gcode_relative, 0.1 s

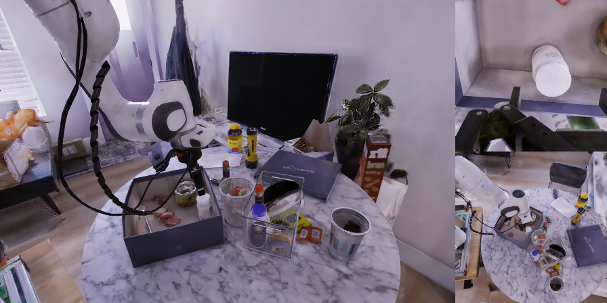R 523 40 143, 11 -7 -99, 51 86 0, 84. Camera 140 -434 571, 67 59 -45, 65 -76 -4

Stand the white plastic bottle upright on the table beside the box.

G91 G1 X0.2 Y0.0 Z-1.7 A0.0 B0.0 C0.0 S84.9
